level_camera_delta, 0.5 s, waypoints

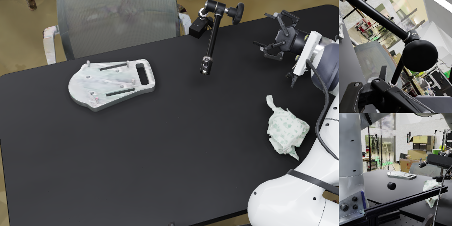R 283 1063 1060, -92 -10 39, 31 -79 53, 89. Camera 1251, 0 82 57, 100 0 0

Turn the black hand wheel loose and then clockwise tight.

R509494509502501505500
